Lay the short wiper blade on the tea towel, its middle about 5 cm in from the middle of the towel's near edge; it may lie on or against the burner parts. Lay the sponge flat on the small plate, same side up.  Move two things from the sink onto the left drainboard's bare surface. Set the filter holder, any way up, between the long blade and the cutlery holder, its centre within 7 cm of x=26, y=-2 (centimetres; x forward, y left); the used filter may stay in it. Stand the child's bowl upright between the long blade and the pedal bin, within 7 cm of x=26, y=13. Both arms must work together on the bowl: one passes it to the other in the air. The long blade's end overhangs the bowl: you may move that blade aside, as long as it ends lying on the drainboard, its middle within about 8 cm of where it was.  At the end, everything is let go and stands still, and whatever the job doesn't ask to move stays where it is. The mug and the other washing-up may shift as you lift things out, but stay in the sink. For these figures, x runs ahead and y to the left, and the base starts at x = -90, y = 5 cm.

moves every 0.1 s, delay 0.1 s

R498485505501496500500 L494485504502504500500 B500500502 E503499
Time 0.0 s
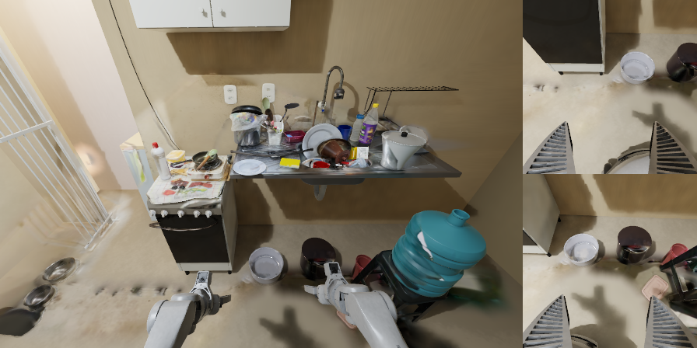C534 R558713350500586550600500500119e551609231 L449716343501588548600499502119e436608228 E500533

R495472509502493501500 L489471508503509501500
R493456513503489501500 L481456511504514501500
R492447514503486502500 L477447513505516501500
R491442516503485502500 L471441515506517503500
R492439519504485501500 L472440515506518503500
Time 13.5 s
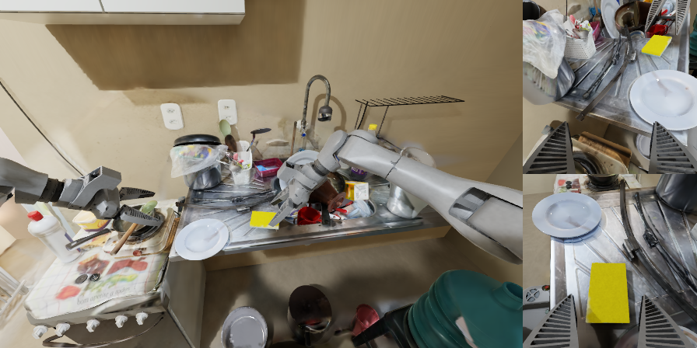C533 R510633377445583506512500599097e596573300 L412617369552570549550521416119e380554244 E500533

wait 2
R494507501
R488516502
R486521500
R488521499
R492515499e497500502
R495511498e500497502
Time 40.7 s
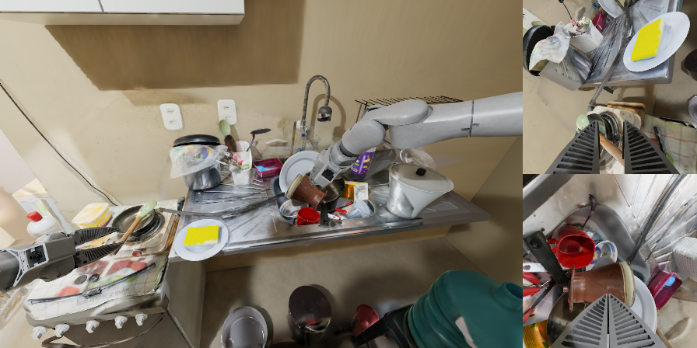C533 R548614401483583553420457541000e620526294 L393622343528555579538569438035e391558197 E500533

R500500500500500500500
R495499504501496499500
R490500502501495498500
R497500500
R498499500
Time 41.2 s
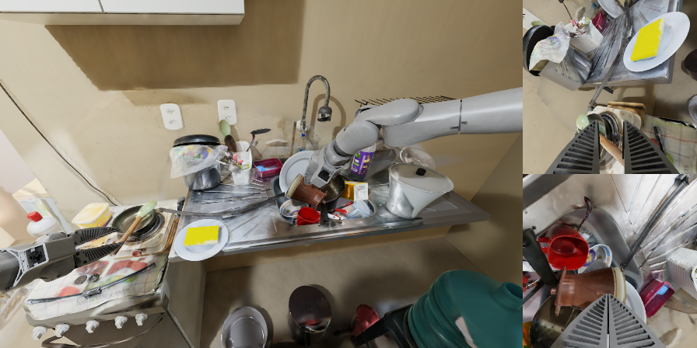C533 R546614401481583553418457538000e618525296 L393622343528555579538569438035e391558197 E500533

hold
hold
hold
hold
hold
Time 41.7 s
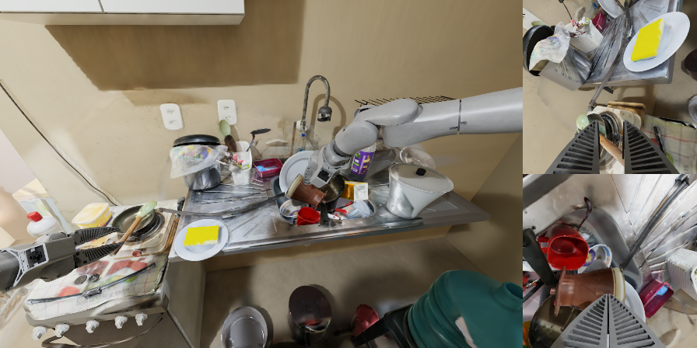C533 R545614401482583553417458537000e618525296 L393622343528555579538569438035e391558197 E500533

hold
R511507497500505497514
R522514493500509494509
R529522489500512492517
R531523488499513491511
R530523487499513492516
R528522488500513492511
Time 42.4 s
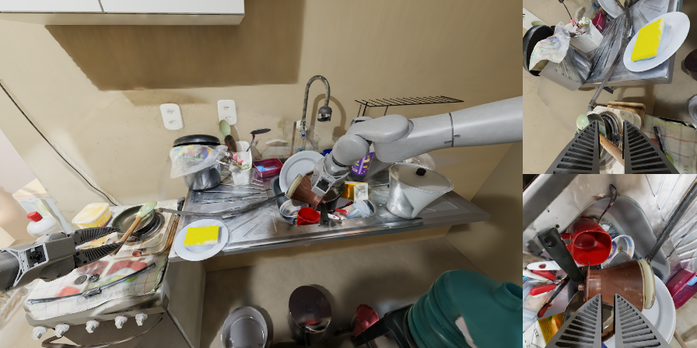C533 R557621398501583555421467552020e617526297 L393622343528555579538569438035e391558197 E500533

R517515492499507495506
R504507496
R502503498
R501503498
R501503498
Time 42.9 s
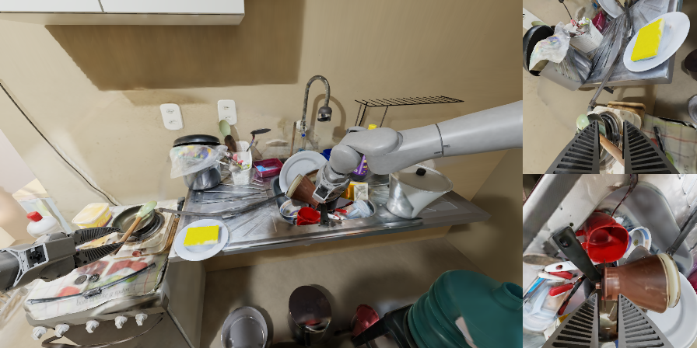C533 R562625396511583555424471558027e616528299 L393622343528555579538569438035e391558197 E500533

R501503497
R501502497
R501502498
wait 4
R500506503502501499500
R501513505503501498500
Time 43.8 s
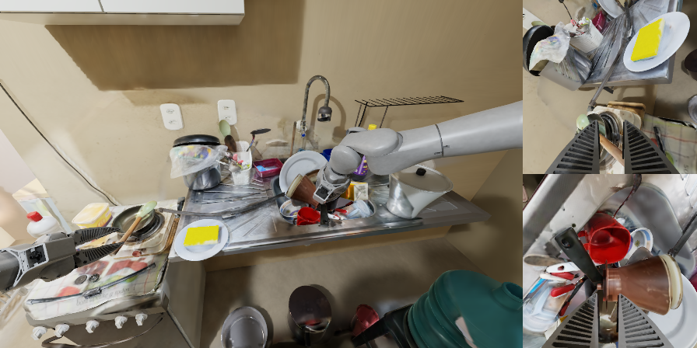C533 R563626396511583554424472559027e615528299 L393622343528555579538569438035e391558197 E500533

R500515508503500498496
R500513510503500499500
R501510510
R502510509
R501506508
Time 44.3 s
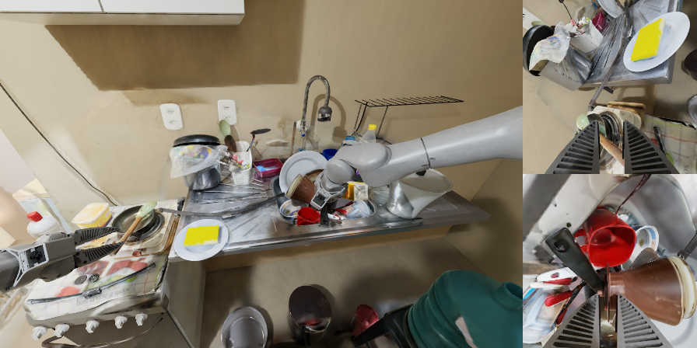C533 R563633399513581556424471559024e613531301 L393622343528555579538569438035e391558197 E500533

R499503505
R498499504501499500476
R498496503501499500476
R498496503501500500494
R499496503
